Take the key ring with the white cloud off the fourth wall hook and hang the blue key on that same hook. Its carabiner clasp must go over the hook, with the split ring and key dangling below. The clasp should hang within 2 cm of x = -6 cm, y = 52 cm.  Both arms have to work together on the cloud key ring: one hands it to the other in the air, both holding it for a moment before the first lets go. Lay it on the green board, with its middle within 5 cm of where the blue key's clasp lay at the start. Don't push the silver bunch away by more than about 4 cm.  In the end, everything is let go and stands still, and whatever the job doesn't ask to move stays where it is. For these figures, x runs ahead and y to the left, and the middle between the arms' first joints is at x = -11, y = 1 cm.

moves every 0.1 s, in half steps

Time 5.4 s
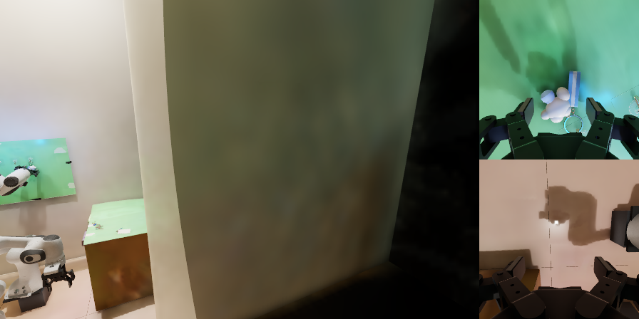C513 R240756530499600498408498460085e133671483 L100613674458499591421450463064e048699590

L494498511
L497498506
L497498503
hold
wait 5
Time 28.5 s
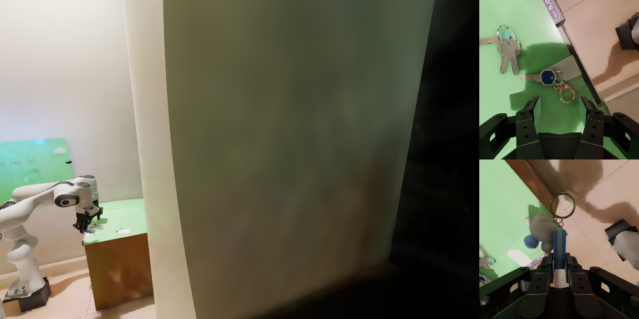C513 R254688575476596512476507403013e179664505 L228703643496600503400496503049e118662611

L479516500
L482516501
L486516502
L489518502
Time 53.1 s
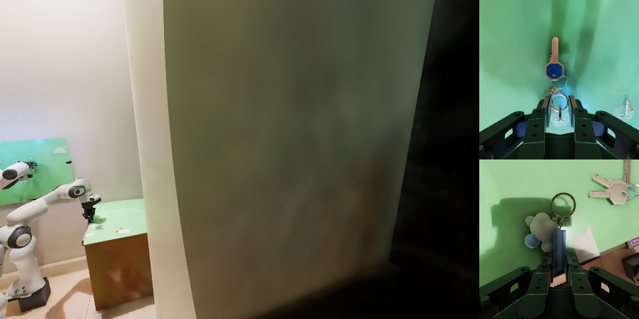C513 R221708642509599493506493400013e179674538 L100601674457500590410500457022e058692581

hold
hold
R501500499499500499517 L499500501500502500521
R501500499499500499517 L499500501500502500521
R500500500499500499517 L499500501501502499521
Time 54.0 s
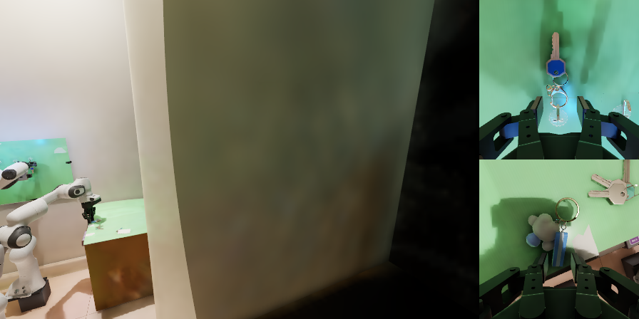C513 R221708642509599493506493400030e179674538 L099601674457501590410500457043e057693581

L503502503
L504502504
L504502504
R503502500 L504502504
L504502504
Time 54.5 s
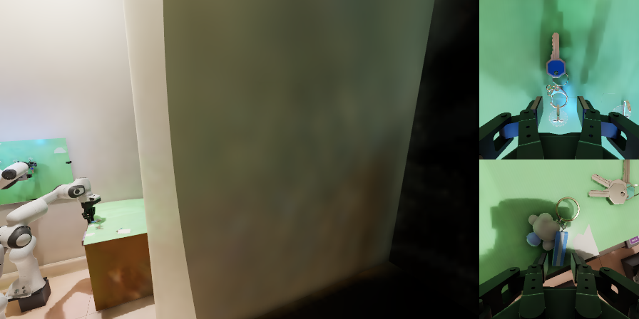C513 R221708642509599493506493400030e179674538 L099601674457501590410500457043e057693581

R500486500500500500505 L510502491501500501506
R499470501500500500505 L514500477501500501506
R494450487500500500525 L523500454500500500519
R490438477500500500521 L527498440501500499515
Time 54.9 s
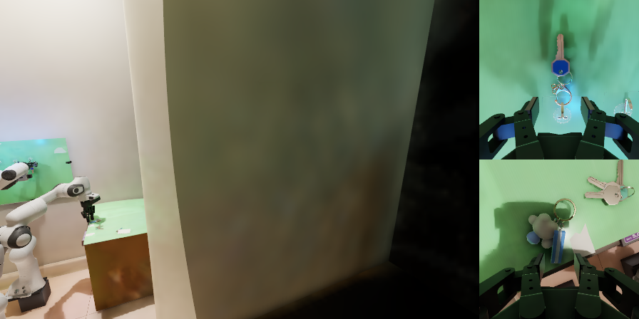C513 R220704641510599494506493400042e179674538 L102601672459500591409500459057e058693580

R488444475499500501519 L521500440500498500512
R489452473499500501539 L513502443499494499524
R490462474499498501530 L507504451499492499522
R491470475497498503528 L505502458499492499521
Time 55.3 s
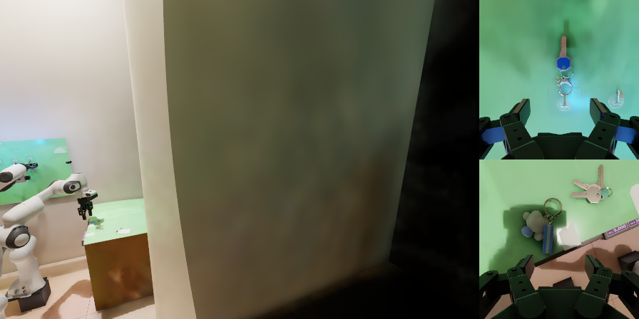C513 R219697638510599494505494400067e179673536 L106601665461499592408500461078e058693579

R493476477497498503521 L502502463499492499512
R493480480497498503513 L500502467497492497500
R495482483 L500502470497492497500
R495484483 L499500472497492497500
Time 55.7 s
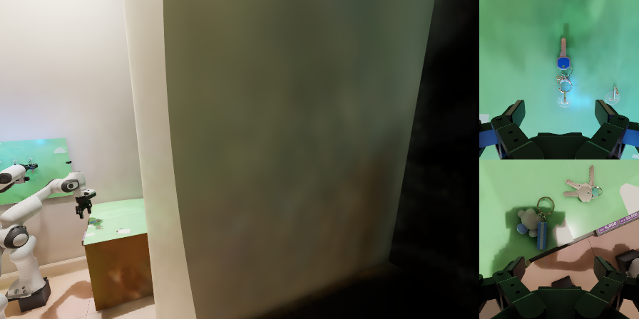C513 R218694635510599494505494400084e178672535 L108602661461499592408500461085e059693578

R495484483 L499498472497492497500
R495484483 L499498472497492497500
R496488487 L497498476497492497500
R496492490 L494498481497492497500
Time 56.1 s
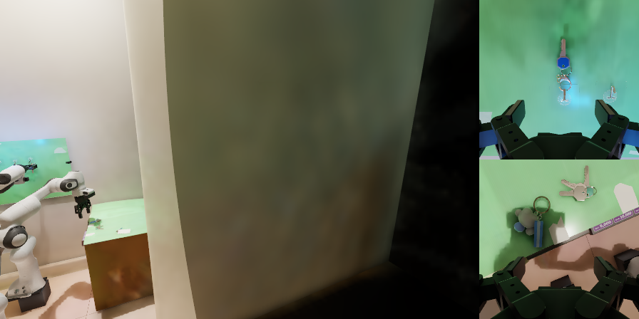C513 R218692634510599494505494400084e178671534 L109602659461499592408500461085e059693577

R499494493 L492498485497492497500
R497496494 L492498488497492497500
R499498496 L496496490499494499500
R499498496 L499494493
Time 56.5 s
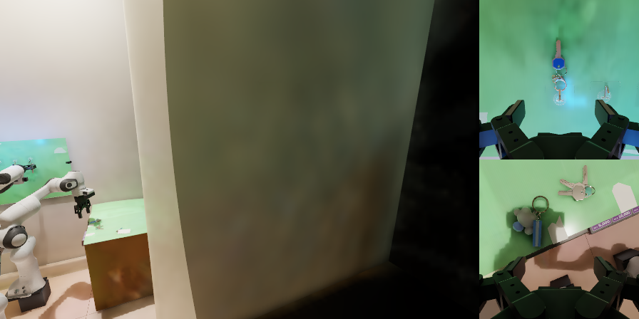C513 R217692633510599494505493400084e178671534 L107602657458500591409501458085e060693576

R500498497 L501496499
L503496503
L503498503
R503500503
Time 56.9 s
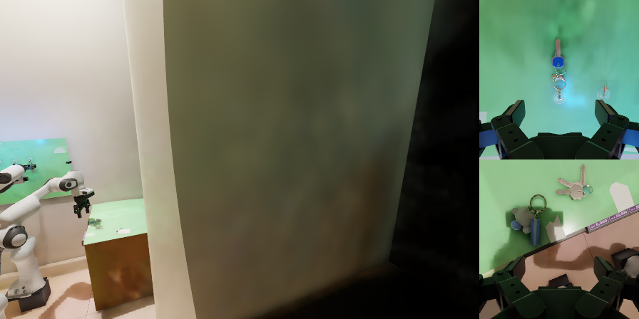C513 R217692632510599493505493400084e178671534 L108601657458500591409500458085e061693575

R503502503
R504502504
R501502504
hold
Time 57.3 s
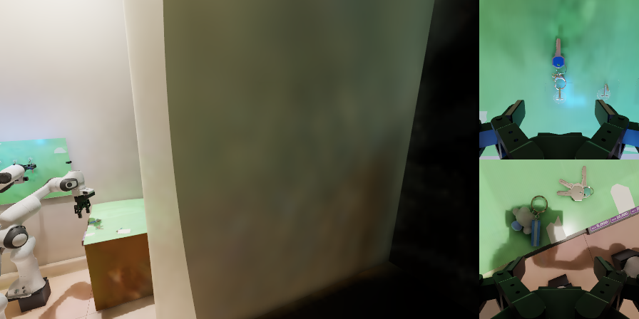C513 R217692633510599493506493400084e178672535 L108601657458500591409501458085e061692575

hold
hold
hold
hold
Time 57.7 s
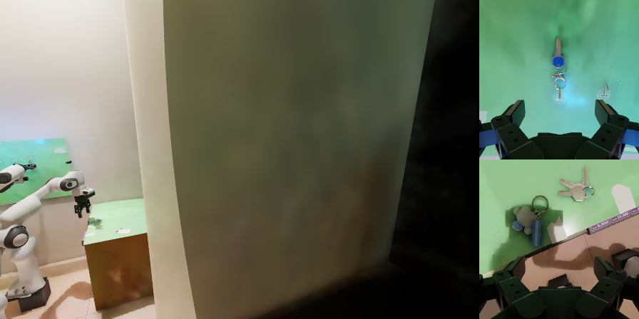C513 R217692633509599493506493400084e178672535 L108601657458500591409501458085e061692575

hold
hold
hold
hold
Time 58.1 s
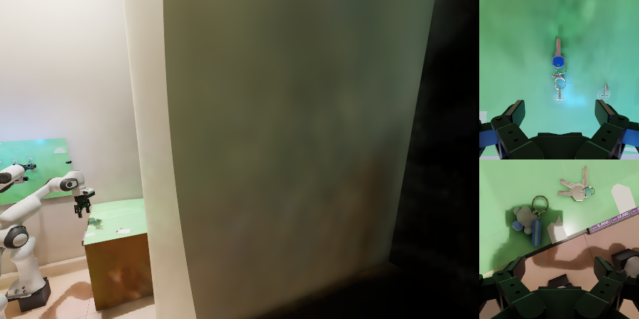C513 R217692633509599493506493400084e178672535 L108601657458500591409501458085e061692575

hold
hold
hold
hold
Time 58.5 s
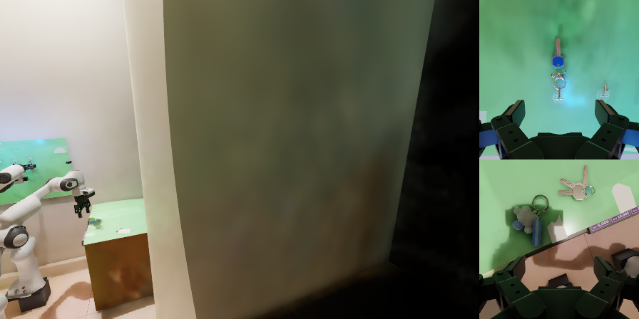C513 R217692633509599493506493400084e178672535 L107601657458500591409501458085e061692575

hold
hold
hold
hold
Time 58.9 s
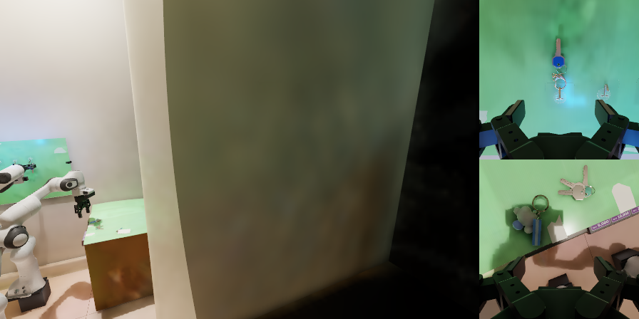C513 R217692633509599493506493400084e178672535 L108601657458500591409501458085e061693575

done
